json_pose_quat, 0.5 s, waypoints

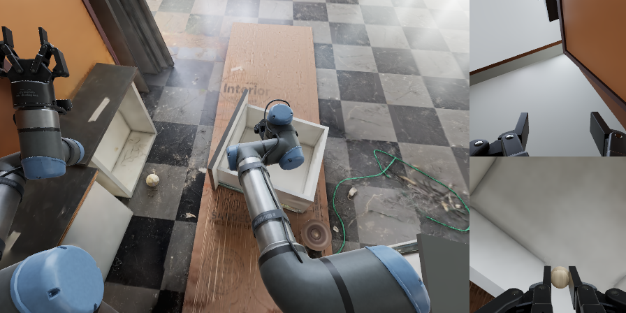R 733 -161 228, 0 0 -100, 44 -90 0, 19. L 695 437 779, 82 18 55, -31 94 16, 61. Camera 256 -72 1091, 49 5 -87, 11 -99 0
{"right": {"position": [0.733, -0.161, 0.228], "rotation": [0.001, 0.975, 0.224, 0.001], "gripper": 0.019}, "left": {"position": [0.695, 0.437, 0.779], "rotation": [0.861, -0.006, 0.476, 0.179], "gripper": 0.061}}

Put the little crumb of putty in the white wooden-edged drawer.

{"right": {"position": [0.745, -0.160, 0.100], "rotation": [0.000, 0.975, 0.224, 0.002], "gripper": 0.000}, "left": {"rotation": [0.861, -0.007, 0.476, 0.179], "gripper": 0.060}}
